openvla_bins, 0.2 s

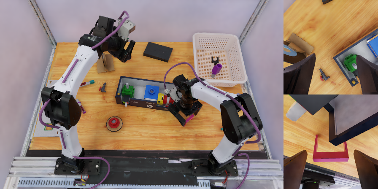R 227 115 1000, 1 51 86, 76 -56 32, 84. L -80 -197 934, 50 -17 85, 72 63 -30, 73. Camera 974, 0 -50 -87

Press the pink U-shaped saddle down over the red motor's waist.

128 128 128 128 128 128 254 128 128 128 128 128 128 221
